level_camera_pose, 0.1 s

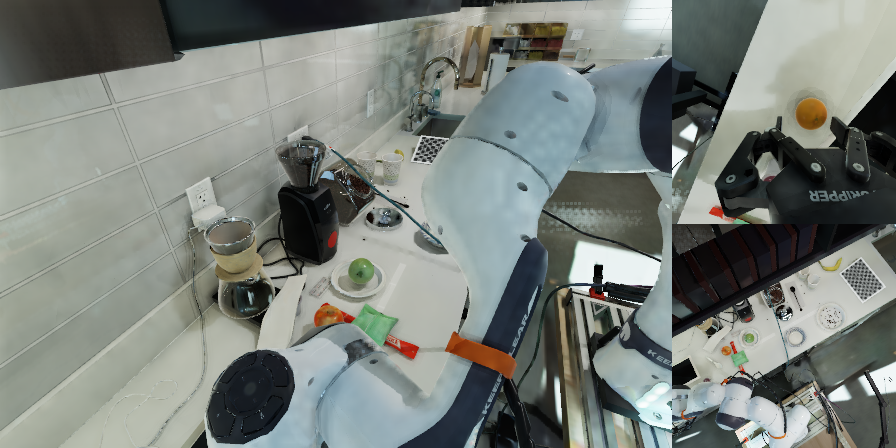R -67 586 133, 2 100 -1, -100 2 -4, 72. Camera 640, -2 55 83, 100 3 0
R483647283502600499400502496072

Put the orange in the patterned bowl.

R480652282500600500400500497072
